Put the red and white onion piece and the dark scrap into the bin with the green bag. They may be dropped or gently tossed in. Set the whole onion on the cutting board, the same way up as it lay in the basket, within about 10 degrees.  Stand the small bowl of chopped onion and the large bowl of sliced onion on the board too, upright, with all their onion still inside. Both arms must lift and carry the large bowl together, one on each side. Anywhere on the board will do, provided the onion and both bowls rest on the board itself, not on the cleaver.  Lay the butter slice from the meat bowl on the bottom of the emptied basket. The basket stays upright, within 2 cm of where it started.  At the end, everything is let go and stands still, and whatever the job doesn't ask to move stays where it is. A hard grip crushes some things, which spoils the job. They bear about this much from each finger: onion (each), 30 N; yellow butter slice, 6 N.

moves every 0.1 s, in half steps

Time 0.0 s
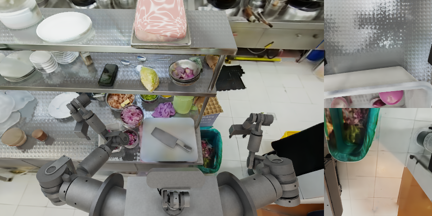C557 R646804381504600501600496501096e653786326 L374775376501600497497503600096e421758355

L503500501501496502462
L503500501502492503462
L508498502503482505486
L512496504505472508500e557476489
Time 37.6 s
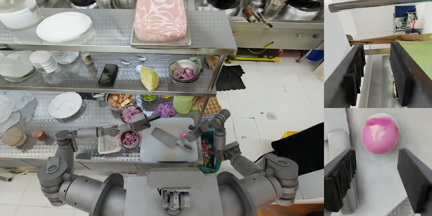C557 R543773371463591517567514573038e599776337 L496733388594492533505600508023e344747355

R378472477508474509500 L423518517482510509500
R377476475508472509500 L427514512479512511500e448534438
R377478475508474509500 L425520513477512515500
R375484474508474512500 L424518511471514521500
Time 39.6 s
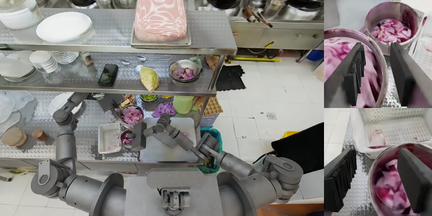C557 R441763355426567501499498600038e563753331 L431754397547565440419503441023e356712373

R502506499 L492504503491504508500
R502506499 L496502501
R503504501e508500512
Re508500512
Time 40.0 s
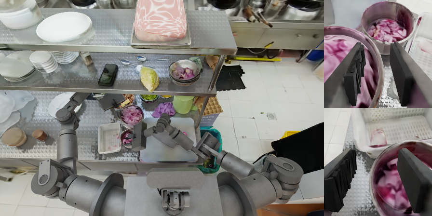C557 R441764355426567500499500600038e564753332 L430754397544564437419499442023e359712374

hold
hold
hold
hold
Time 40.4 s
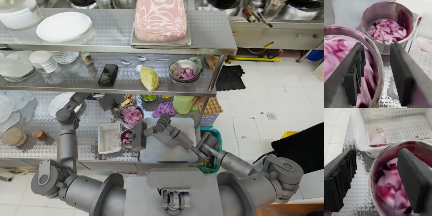C557 R441764355426567500499500600038e564753333 L430754397544564437418499442023e359712374

hold
hold
hold
R501508497
R501516494
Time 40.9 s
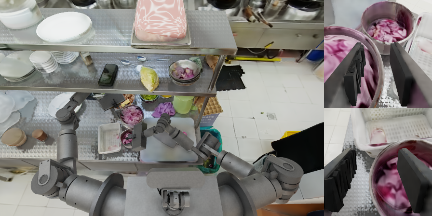C557 R441765355426567500499500600038e565754332 L430754397544564437418499442023e359712374

R502536492
R502554492
R502554496
R502546499
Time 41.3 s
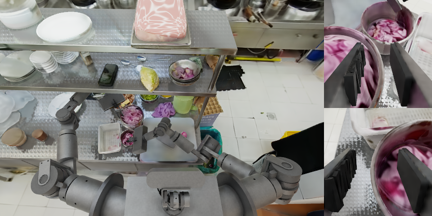C557 R441774354426567500500500600038e567759330 L430754397544564437418499442023e359712374

R502532499e514512507
R502524499e512506511
R502512503500500500494
R500504500500500500494
